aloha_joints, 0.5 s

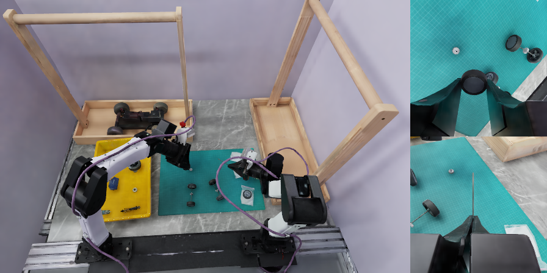R joints -7 88 16 49 -65 -27, 296 -188 84, 48 87 -15, 88 -46 12, 1. L joints -36 107 78 -31 26 -6, 306 5 98, 13 -61 -78, -61 -67 42, 34. Camera -156 -49 972, 57 -3 -82, -5 -100 1
[-0.620, 1.860, 1.356, -0.549, 0.445, -0.108, 0.39, -0.115, 1.538, 0.287, 0.854, -1.142, -0.479, 0.01]

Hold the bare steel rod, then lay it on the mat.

[-0.708, 1.800, 1.233, -0.657, -0.010, -0.173, 0.23, -0.115, 1.538, 0.287, 0.854, -1.142, -0.479, 0.00]
